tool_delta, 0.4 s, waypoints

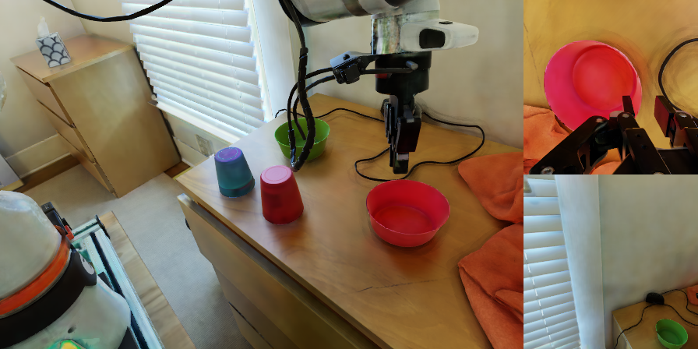R 164 355 445, -6 96 -28, 11 28 95, 28. Camera 434, -10 61 79, 99 17 0

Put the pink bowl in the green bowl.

R496502533500497501499
